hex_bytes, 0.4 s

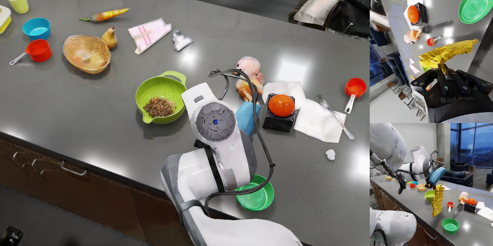R 56 809 549, 1 83 56, -33 53 -78, 14. Camera 1091, 0 83 56, 100 0 0

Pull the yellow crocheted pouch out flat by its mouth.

5CE96C898800800800FF2
